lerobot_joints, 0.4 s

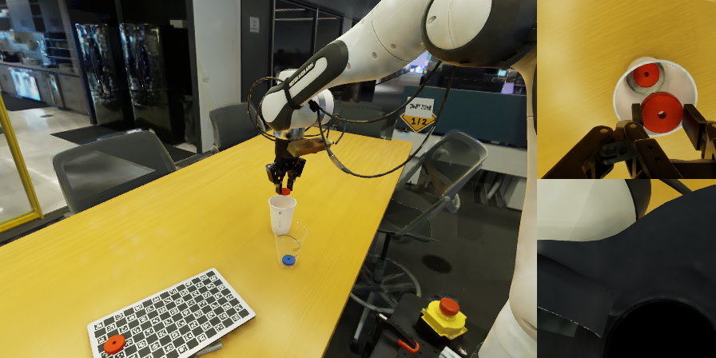R joints -13 19 -5 -109 2 129 -7, 597 -182 156, 0 1 -100, 21 98 0, 36. Camera 120 451 561, 59 -68 -43, -74 -67 4
{"j1.pos": -12.7, "j2.pos": 18.9, "j3.pos": -4.7, "j4.pos": -109.0, "j5.pos": 2.1, "j6.pos": 128.8, "j7.pos": -6.5, "grip.pos": 43}

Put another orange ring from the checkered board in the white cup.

{"j1.pos": -11.9, "j2.pos": 19.9, "j3.pos": -5.6, "j4.pos": -107.9, "j5.pos": 2.5, "j6.pos": 128.6, "j7.pos": -6.7, "grip.pos": 0}
